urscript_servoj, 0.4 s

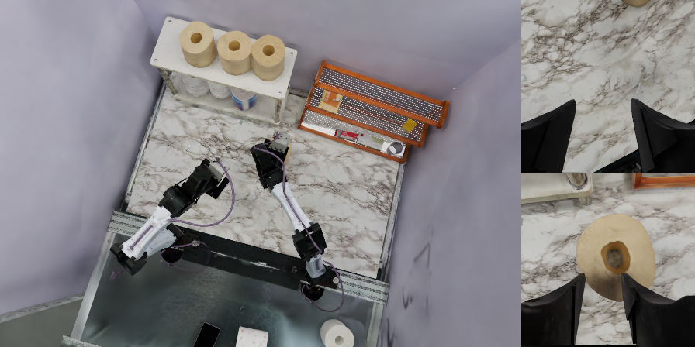R joints 42 118 100 -32 34 36, 438 -14 136, 76 -5 -65, -11 -99 -4, 45. L joints -28 65 68 -48 1 0, 263 166 228, 61 -34 -72, -48 -88 0, 67. Camera 98 -43 1522, 17 4 -98, 25 -97 0
servoj([0.7293, 2.0591, 1.7490, -0.5642, 0.5895, 0.6337]) # right
rq_move(126) # right
servoj([-0.4915, 1.1390, 1.1904, -0.8427, 0.0136, 0.0047]) # left
rq_move(66) # left

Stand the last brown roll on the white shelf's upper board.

servoj([0.6556, 1.8982, 1.7989, -0.8285, 0.4685, 0.4905]) # right
rq_move(125) # right
rq_move(65) # left
